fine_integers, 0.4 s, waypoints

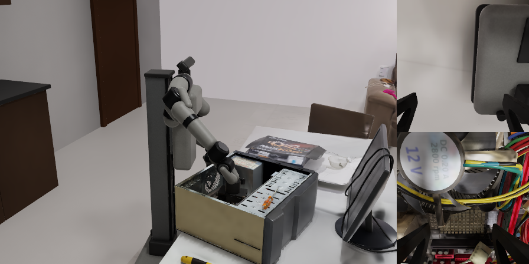R 338 -543 48, 1 0 -100, 99 -17 1, 63. L 119 298 -279, 1 0 -100, 0 -100 0, 89. Base. Camera 475 -1925 879, -18 92 -34, 98 19 0
33813,-54295,4825,23989,20214,111,6268,11881,29770,-27867,31408,-24,133,8927,0,0,0

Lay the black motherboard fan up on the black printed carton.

33580,-54405,2481,24023,20209,28,6404,11894,29777,-27868,31409,-9,141,8927,-33,-4,0
